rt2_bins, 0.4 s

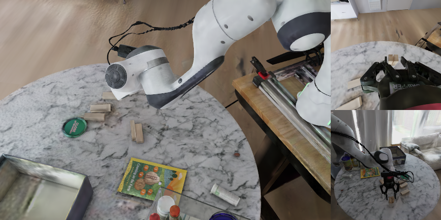R 505 -364 72, -49 -51 -71, -72 70 0, 53. Camera 801 377 871, -28 -57 -78, -90 43 0

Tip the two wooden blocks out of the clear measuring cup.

0 127 129 143 128 129 128 254
